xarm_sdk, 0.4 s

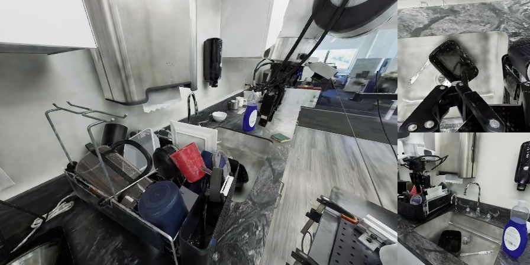R 413 27 264, 11 5 -99, -16 99 4, 50. Camera 242 457 438, 68 -57 -46, -65 -76 -2
arm.set_servo_cartesian([413.4, 27.1, 263.9, 177.9, 6.5, -171.3])
arm.set_gripper_position(511)

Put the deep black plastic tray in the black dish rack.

arm.set_servo_cartesian([439.8, 25.3, 261.3, 179.5, 12.1, -168.1])
arm.set_gripper_position(512)
